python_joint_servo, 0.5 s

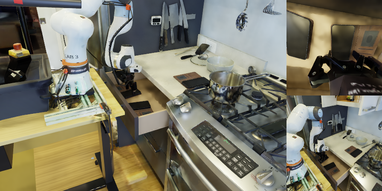R joints 29 52 -5 -140 -11 196 27, 351 159 -168, 3 -1 -100, -14 99 -1, 88. Camera -135 -1142 638, 35 78 -52, 91 -41 0
arm.servo_j([0.500, 0.914, -0.088, -2.452, -0.188, 3.425, 0.474])
arm.gripper.move(0.088)

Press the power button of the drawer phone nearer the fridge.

arm.servo_j([0.506, 0.907, -0.095, -2.457, -0.184, 3.414, 0.480])
